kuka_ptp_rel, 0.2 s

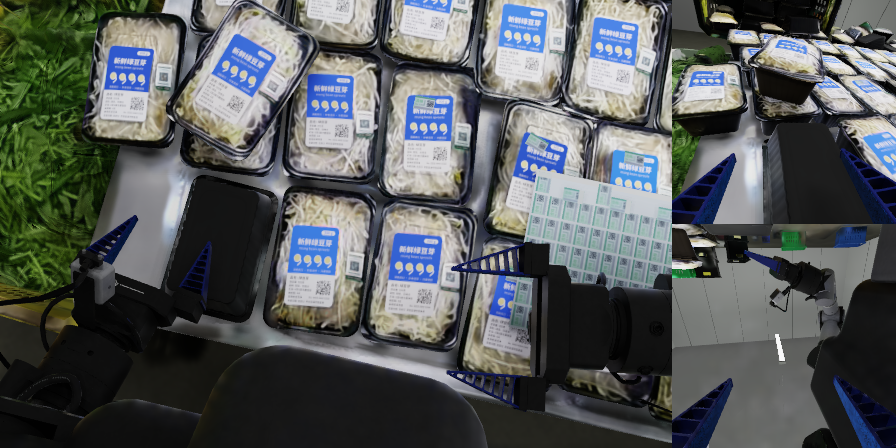R joints -12 -63 30 -94 -157 80 -25, 219 -121 274, -14 99 0, -99 -14 0, 103. L joints 31 57 -41 -126 89 -39 140, 258 222 118, 93 -20 -30, -14 -97 20, 103. Camera 143 -12 1122, 17 4 -98, 21 -98 0

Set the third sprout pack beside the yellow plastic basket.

R: GRIP(103.4)
L: PTP_REL {A1 -1.30, A2 -0.18, A3 0.26, A4 0.88, A5 0.41, A6 0.81, A7 0.88}
L: GRIP(103.4)
